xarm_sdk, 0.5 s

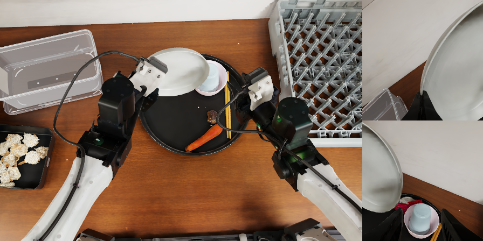R 374 -108 251, 88 43 -19, 46 -88 12, 40. L 405 122 275, 93 -19 -32, -34 -80 -49, 2. Camera 28 47 893, 37 -2 -93, -5 -100 0
right.set_servo_cartesian([373.9, -107.8, 250.9, 147.7, -77.2, 59.1])
right.set_gripper_position(364)
left.set_servo_cartesian([405.1, 122.0, 275.5, -123.0, -54.2, -74.1])
left.set_gripper_position(18)

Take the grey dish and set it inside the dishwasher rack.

right.set_servo_cartesian([378.3, -101.0, 261.4, 143.9, -78.1, 64.0])
right.set_gripper_position(359)
left.set_servo_cartesian([413.2, 101.9, 287.5, -123.4, -56.9, -75.5])
left.set_gripper_position(0)
